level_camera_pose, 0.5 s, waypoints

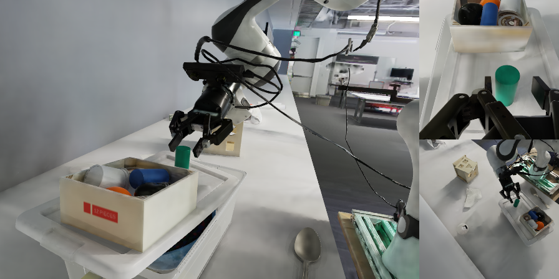R -37 174 501, -37 50 -78, -90 1 43, 52. Camera 341, 2 29 96, 100 -7 0
R491543375463550422410501543052

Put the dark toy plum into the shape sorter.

R492523375474560425404493527053
